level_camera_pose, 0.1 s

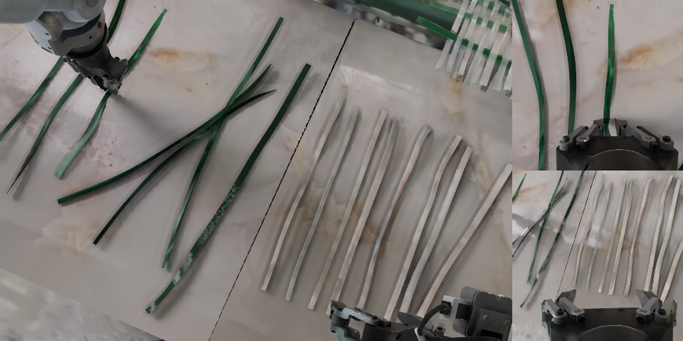R 134 799 64, -21 90 39, 95 28 -13, 89. L -231 944 418, -1 100 0, 89 1 -45, 18. Camera 956, 0 96 29, 100 0 0
R533700266479590539595528487089 L442736354499600500589501455018

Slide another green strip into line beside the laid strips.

hold
